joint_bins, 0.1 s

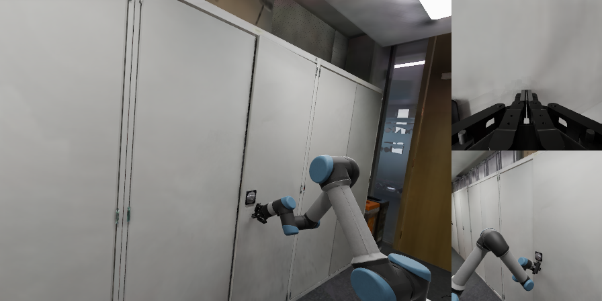R joints -195 -51 109 -202 -76 80, 751 2 125, 82 3 -57, -57 -2 -82, 1. Camera -175 969 638, 80 -60 -9, -59 -80 10

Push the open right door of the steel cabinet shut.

128 128 128 128 128 128 1
